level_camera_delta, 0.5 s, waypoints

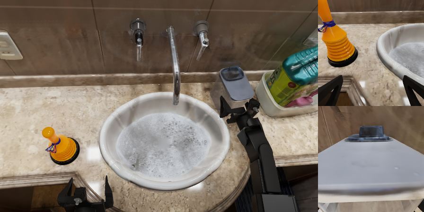R 354 708 431, -24 4 97, 97 -1 24, 90. L -140 730 120, -8 35 93, 100 0 8, 99. Base. Camera 794, 9 88 47, 100 -10 0

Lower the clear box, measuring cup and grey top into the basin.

R496487497496499498483 L500500500 B500500500
